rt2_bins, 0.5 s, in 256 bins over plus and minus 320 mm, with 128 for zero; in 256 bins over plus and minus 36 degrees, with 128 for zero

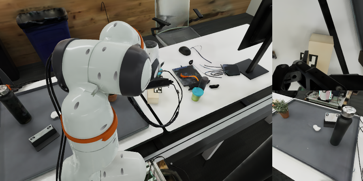R 386 -390 145, 5 -14 -99, 36 93 -11, 88. Camera -203 -9 892, 61 -30 -73, -44 -90 0

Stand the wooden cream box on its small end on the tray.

0 130 120 129 137 116 112 0
